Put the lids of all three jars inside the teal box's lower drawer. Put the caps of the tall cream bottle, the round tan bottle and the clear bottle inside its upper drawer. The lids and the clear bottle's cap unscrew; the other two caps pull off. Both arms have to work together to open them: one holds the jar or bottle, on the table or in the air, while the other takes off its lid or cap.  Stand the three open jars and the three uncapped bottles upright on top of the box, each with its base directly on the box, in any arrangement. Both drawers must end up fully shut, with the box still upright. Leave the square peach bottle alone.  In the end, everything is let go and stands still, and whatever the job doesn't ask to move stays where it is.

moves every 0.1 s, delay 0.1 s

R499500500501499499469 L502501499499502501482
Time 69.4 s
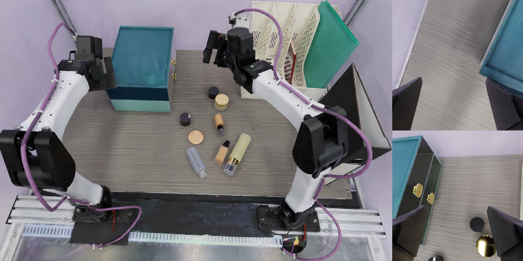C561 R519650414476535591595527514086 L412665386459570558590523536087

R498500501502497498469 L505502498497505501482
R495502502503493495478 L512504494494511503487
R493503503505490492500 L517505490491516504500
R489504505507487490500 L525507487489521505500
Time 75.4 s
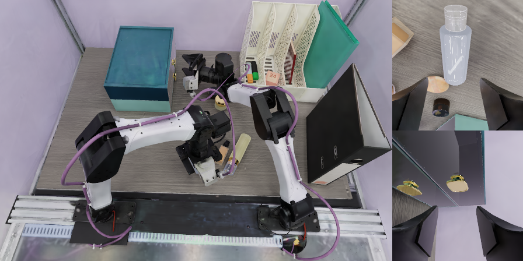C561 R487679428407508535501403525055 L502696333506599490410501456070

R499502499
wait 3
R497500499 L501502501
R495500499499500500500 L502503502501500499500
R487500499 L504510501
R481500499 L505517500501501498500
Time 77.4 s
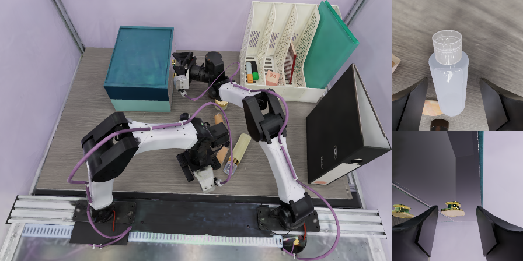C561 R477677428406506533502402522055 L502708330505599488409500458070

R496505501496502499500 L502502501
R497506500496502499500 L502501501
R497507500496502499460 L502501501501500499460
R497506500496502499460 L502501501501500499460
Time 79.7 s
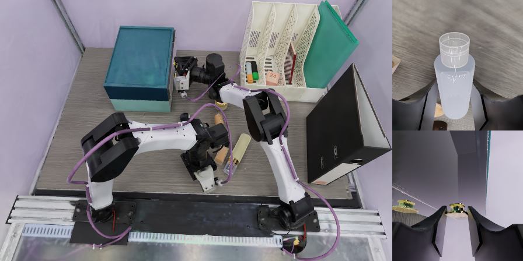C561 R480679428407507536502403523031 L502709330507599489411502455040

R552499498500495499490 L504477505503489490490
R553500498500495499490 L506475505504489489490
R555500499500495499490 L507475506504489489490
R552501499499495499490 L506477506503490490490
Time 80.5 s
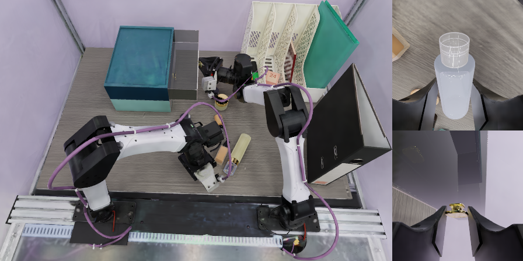C561 R505679428407507536502403523031 L502703329519598493419512442040

R534501499 L506471509504486486490
R527501498 L506471510504486486490
R522501498 L506472511503485485490
R518501498 L506471512503485485490
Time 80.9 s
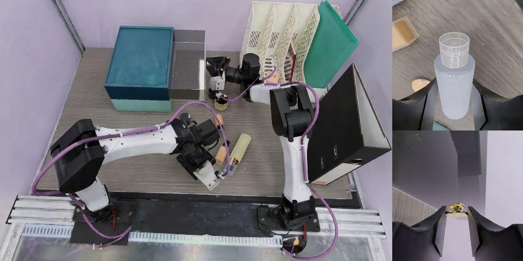C561 R511679428407507535502403523031 L502699329527596497426519435040

R517501498499498499522 L506471514504485484490
R516501498499498499522 L507470515504486484490
R516501498499498499521 L507472516504486484490
R512496497 L507472517504486484490
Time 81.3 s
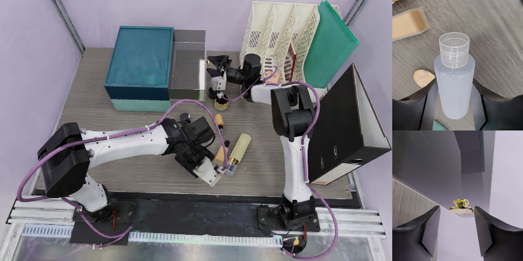C561 R513681429407509536501404527051 L502695330535593501435526428040

R506490494504496500500 L507473518504486484490
R500487491505495500500 L506473519504486483490
R503484492503496502500 L506471522504487483490
R509484494501499503500 L506469524504487482490
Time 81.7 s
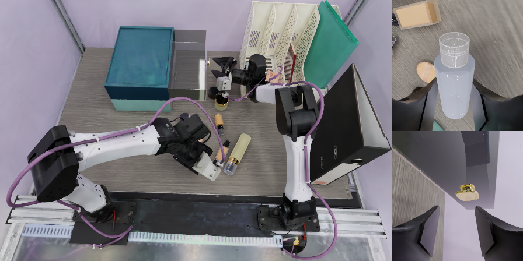C561 R518682428407510536501405530052 L501692332542590506445531422040

R514484490495503506500 L507467527505487482490
R515483485489505509500 L506467527505487482490
R510480473486506513500 L506467527505488482490
R505477466485508515500 L506466527505488481490
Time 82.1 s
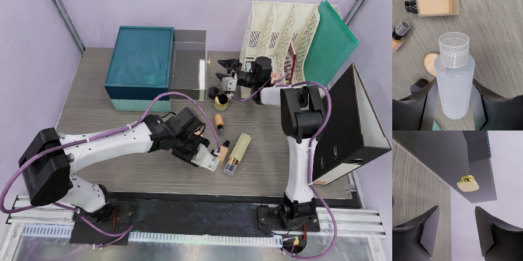C561 R523682424408510538506408539052 L501689337550586511456536417040

R502478475491506512500 L507470523505491484490
R500478475491507512500 L507469523506491484490
R501479473490507513500 L507468523506491484490
R500486475490506511500 L506470522506492485490
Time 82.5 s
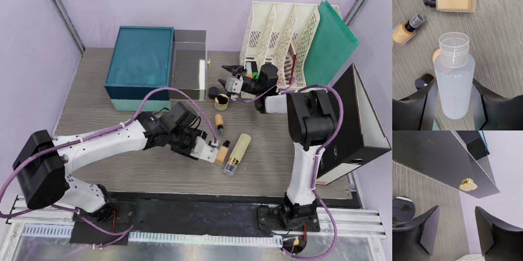C561 R525679415410507542517416551052 L500686340555582515465539415040

R498483471490506513500 L505467524506491484490
R496480470489506515500 L505466526506491483490
R496485474491505513500 L505468523506492484490
R495481472490505515500 L505466524506491483490
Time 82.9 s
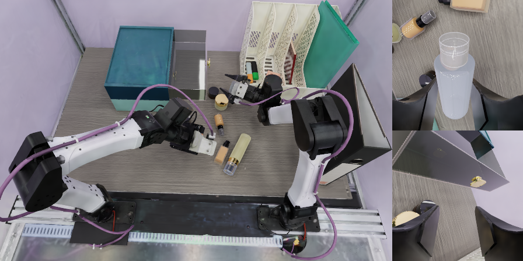C561 R527679402412505547531429564052 L500684344560578519474541413040

R496479471490506516500 L505464525507491483490
R496484476492505513500 L506466522507492484490
R495481473491505515500 L505464525507492483490
R495478473490506517500 L504463526507491482490
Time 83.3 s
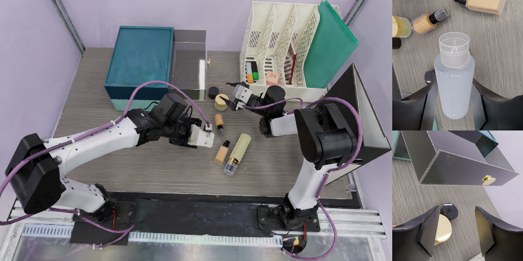C561 R526676392414501551541443571052 L499681348563574523482543412040

R495481464486507520500 L503461529507491481490
R493477461485506522500 L502460530508490481490
R491474464486506523500 L503459529509491481490
R492475466486506523500 L503460527509492482490
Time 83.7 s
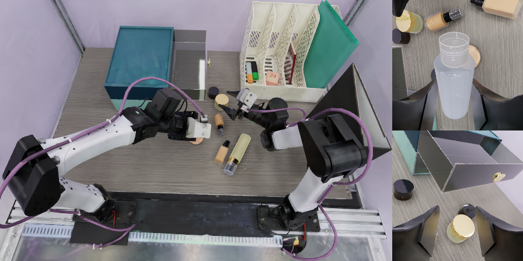C561 R526675382416497555551460576052 L498679352567569527491544411040

R491476469487506522500 L503461525509493483490
R491477472487505521500 L503462524509493484490
R491478476489505520500 L503463523509494485490
R492479480491504518500 L502463522508494485490
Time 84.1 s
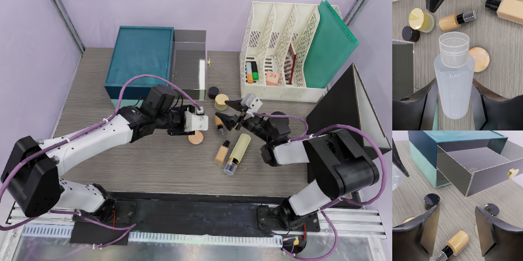C561 R522670368420491559560486579052 L498676356570563533501545411040

R492482484493504516500 L502463522509495485490
R492483486494504515500 L502463522509495486490
R493483488495503513500 L502463521509495486490
R494483490496503512500 L502462521509495485490
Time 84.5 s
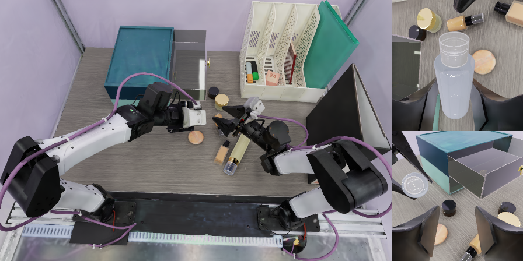C561 R520667361422487562562502578052 L498675359572559535507545411040

R495483492498503511500 L502462522510494484490
R494487493498503510500 L501462523511493483490
R494490494498502509500 L501462522511493482490
R495489495498502508500 L501461522512492480490
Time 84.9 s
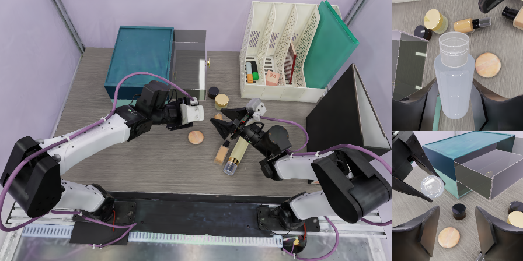C561 R518665358424484563562511578052 L497674362574555538513545411040

R495486495499502509500 L500464519511493481490
R495485494500502509500 L499467517511494483490
R494488494499502508500 L500467515511495486490
R495489494499502508500 L501465514511496488490
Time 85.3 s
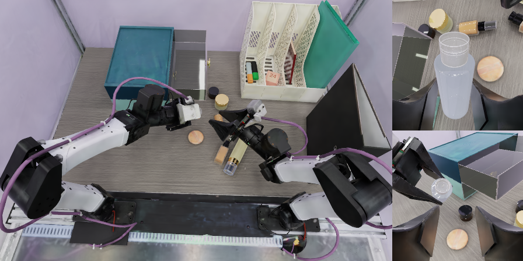C561 R517663356425482564562518577052 L496676363576549542521543412040

R495487495499502508500 L502463514511497489490
R495487495499502508500 L502462514511497490490
R495488495499502508500 L502463513510497490490
R494490494499501507500 L501465513510497491490
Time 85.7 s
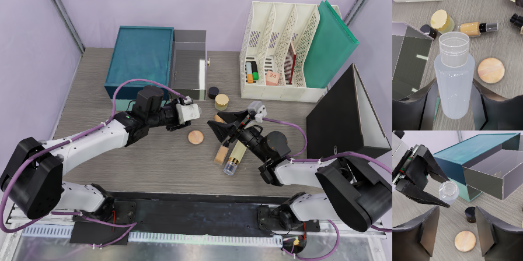C561 R516661354427480565561523576052 L496676364577547543522543413040

R496492496499501506500 L501465513510497491490
R496492497500501505500 L501467512510498492490
R496492498501501505500 L502475510508498494490
R496494498501501504500 L502484507505499496490
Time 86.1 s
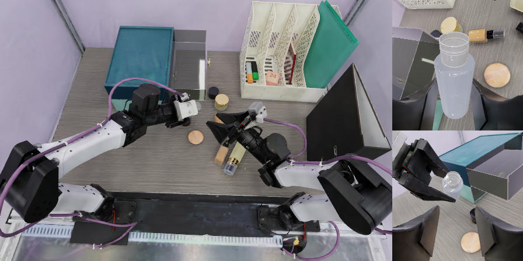C561 R515660352427478565560528575052 L496670365578540547527547416040

R497495499502501503500 L502492504502500498490
R497494500502501502500 L501496503
R497494500502501502500 L501498502
R497494500503501502500 L501499501
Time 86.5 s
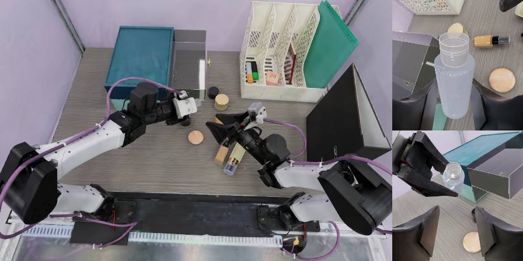C561 R515660352427479565559529575052 L496667366579537549528548417040

R498494500503501502500 L502498501
R499495501502501502500 L502498501
R499498502 L501499501
hold
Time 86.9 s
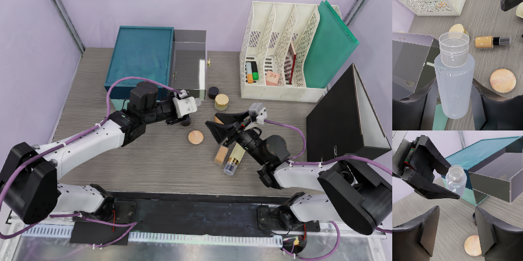C561 R514658351429476566559529575052 L497666367579536549529549417040

L500504500
L500504499
L500504500
L500503500
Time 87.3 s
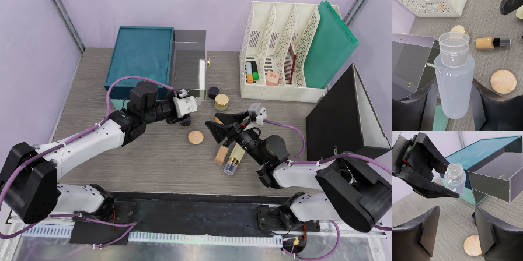C561 R514659352429476566560529575052 L497666367580536549529549417040

L500503500
hold
hold
hold
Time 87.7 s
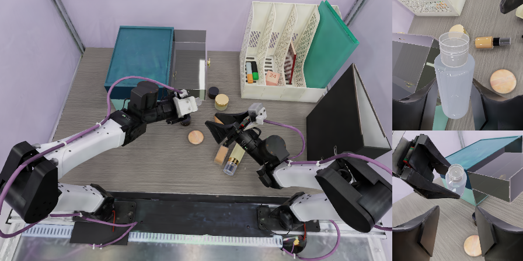C561 R514659352429476566560529575052 L497667367579537548528548417040

hold
R497508501497499496500
R495516502493498492500
R490517506488496486500
R487513509485494481500
R484498512486493480500
R484494512487492478500
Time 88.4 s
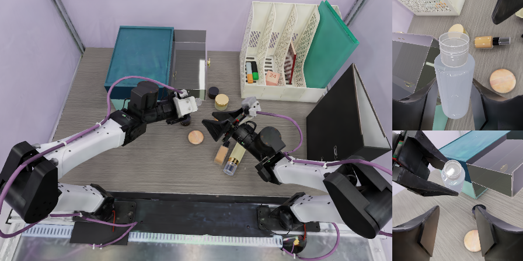C561 R511659355426488566560531574052 L497667367579537548528548417040

R485497514488493480500
R487500514490495483500
R489505511492496488500
R490509510494497491500
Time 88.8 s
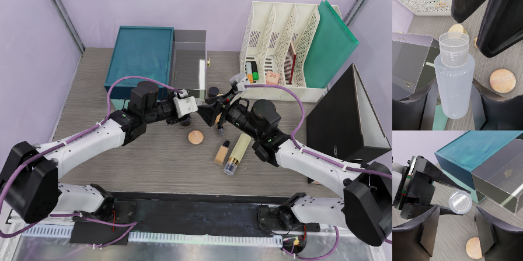C561 R504650360422500562560528575052 L497667367579537548528548417040

R492511507495498493500
R493507505498498495500
R496501503500498497500
R498499502501498497500
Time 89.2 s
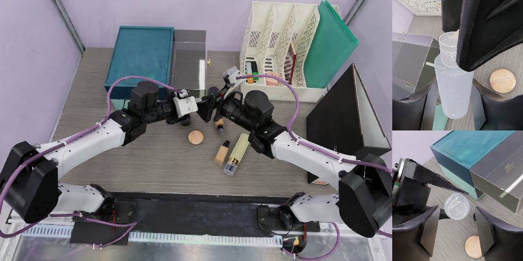C561 R502652363422507562561530574052 L497667367579537548528548417040

R499499501501498498500
hold
hold
hold
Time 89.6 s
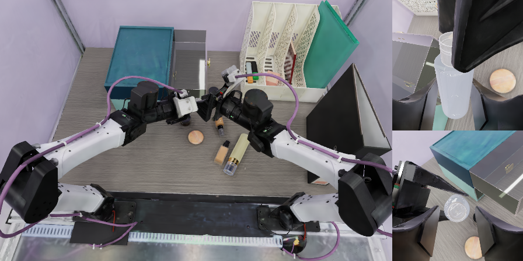C561 R502652363422507562561529574052 L497667367579537548528548417040

R500500500501498498460
R500500500501499499460
R500500499500499499460
R499500499500499500476
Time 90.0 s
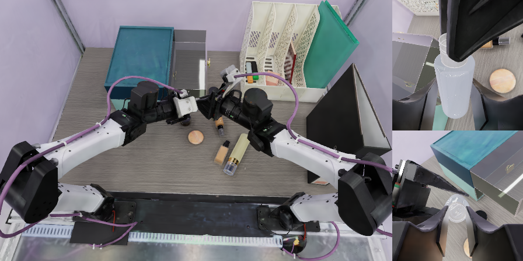C561 R502652363421508561560528575025 L497667367579537548528548417040

R499500498501498500476 L500501499
R498499497502497500476 L500501498500501500490
R498498496506493498490 L500503496498503501490
R497498494510488497490 L501505495496505502490
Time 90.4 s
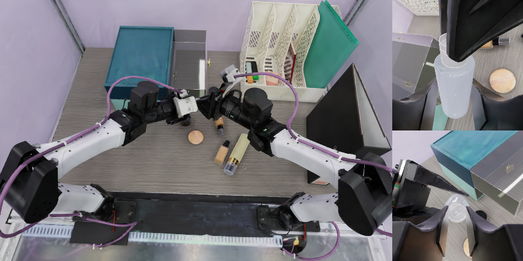C561 R502652363421508560560527575025 L497667367579537548528548417040

R497498494514483496490 L501505494494508502490
R497498494518480495490 L500504495492509503490
R497499493520478494490 L500504494491511503490
R498499493520477494490 L500504493491511503490
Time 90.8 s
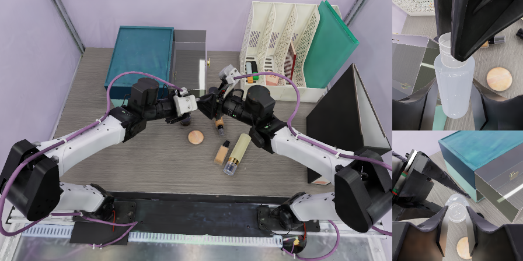C561 R501652363414506550550517585025 L497667367581541543523544414040

R498500492520477494490 L500504493491512503490
R498501492520477494490 L500505493491511503490
R499502491520477494490 L499505492491512503490
R499503491519476494490 L499505491491512502490
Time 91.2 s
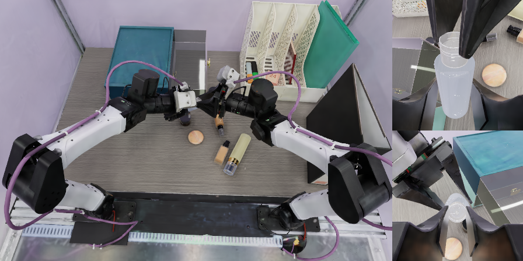C561 R501652363406505532532497595025 L497667367583546533514539409040

R500504490518476493490 L499504490490512502490
R501506490517477493490 L499505490489512502490
R502509489517477493490 L499506489489512503490
R502512488516477492490 L499508488488512503490
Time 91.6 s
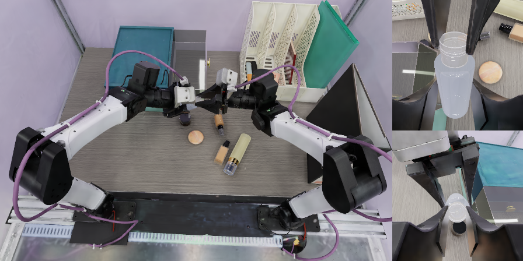C561 R501651363401506513512477597025 L497667367584549522505534406040

R503513487514477492490 L498508487488511503490
R503513486513477492490 L498507487488511502490
R505508486510480493490 L499505488489510501490
R507503486507484495490 L500504489490508501490
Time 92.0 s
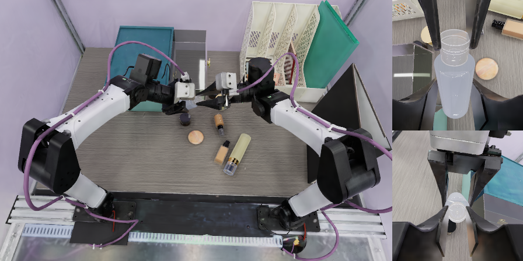C561 R502651363401513496491459591025 L497667368584553513497528404040

R511500485502489496490 L501505489492507500490
R512498485499493498490 L500506488493505500490
R511498485496495499490 L499507488493504500490
R510498487495496499490 L499506489494503499490
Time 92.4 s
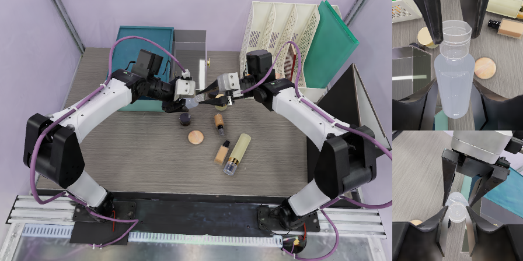C561 R503649362402517488481452586025 L497667368583555508493526404040

R509496489495498499490 L500504490494502499490
R509494491495499499490 L500502491495502498490
R509494492496499500490 L500502492495502499490
R509492493497500500490 L499502493496502499490
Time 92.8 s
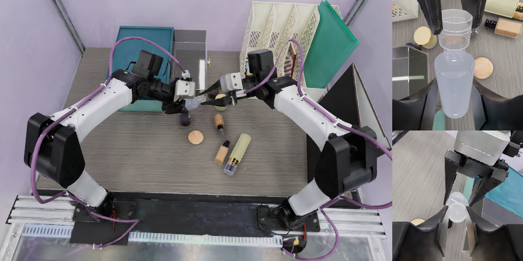C561 R505649361403518486479453585025 L497667367584555506492524403040

R508493494 L499502495497501499490
R506494494 L500501497
R505494493
R505494493
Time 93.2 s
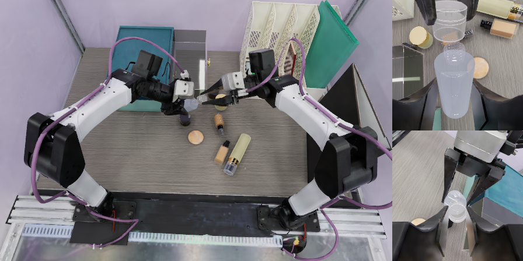C561 R505648361403517486479453586025 L497667365584554504491521403040

R505495493
R505495493
R504496494
R503497495
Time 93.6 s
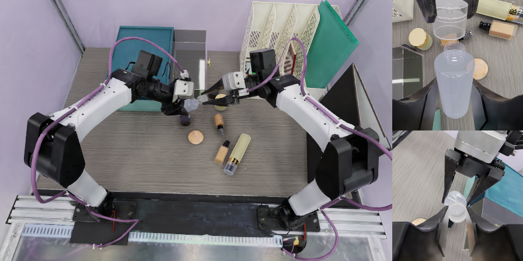C561 R506647360403517486479453586025 L497667365584554503491520403040

R502500497 L499502500
R501503498 L499502500
R500504499 L499502500
R500503500
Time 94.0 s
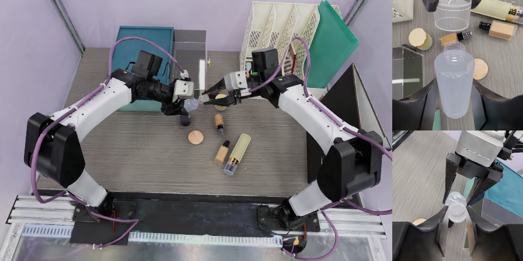C561 R507646359402517486479453586025 L497667365584554503490520403040

R500503500
R500503500
R500503500
R500503500
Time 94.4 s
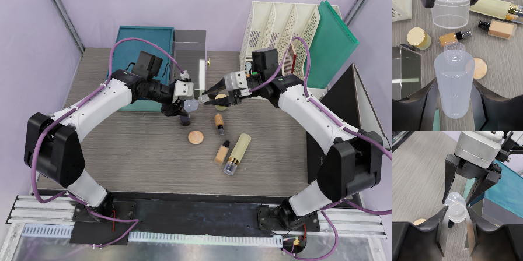C561 R507646359402517486479453586025 L497668365584554503490520402040

R500503500
R500503500
R500503500 L498497504500497501490
R500503500 L497496506500495502490
R500504501 L492485517501490502490
R500504502498501499490 L489474526502485502490
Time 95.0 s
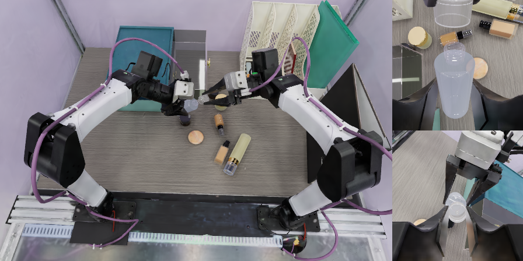C561 R507646359402517486479454586025 L497668365584555504491520402040

R500504502 L490473525503486501490
R498506509497505496490 L488465531504484499490
R497508516496508494490 L486465532504483499490
R496508520496509493490 L487463532505483498490
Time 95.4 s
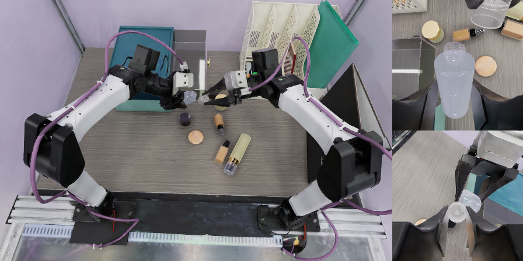C561 R507646359402517486480456588025 L495664371582555514502521402040

R493508531496514491490 L485459537506481498490
R490504540496517490490 L484460539506480497490
R491499540498517491490 L485464536506482497490
R489497544499519491490 L484464540506481496490
